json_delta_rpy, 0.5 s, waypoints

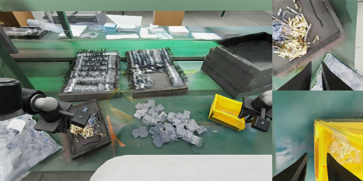R 382 -408 28, 3 8 -100, 50 86 9, 29. L 294 307 104, 0 -1 -100, -98 18 0, 15. Base. Camera 64 62 535, 70 0 -72, 0 -100 0

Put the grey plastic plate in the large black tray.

{"right": {"position": {"x": -9.8, "y": 80.0, "z": 70.0}, "rotation": {"roll": -0.6, "pitch": 0.6, "yaw": -8.5}}, "left": {"position": {"x": 0.7, "y": 0.3, "z": -0.6}, "rotation": {"roll": -0.6, "pitch": 0.0, "yaw": 0.1}, "grip": 0.18}}
